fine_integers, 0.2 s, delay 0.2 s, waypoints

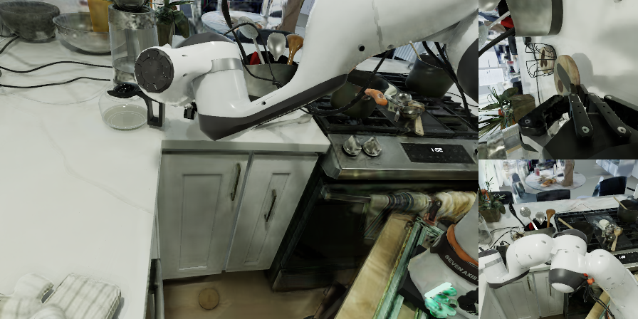R 723 150 85, 45 -72 -52, -31 42 -85, 12. Camera 215 635 445, 44 -64 -63, -74 -66 15
72336,14957,8487,-7537,24316,-13792,1162

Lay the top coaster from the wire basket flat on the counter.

72757,15480,4304,-7291,24268,-13481,0
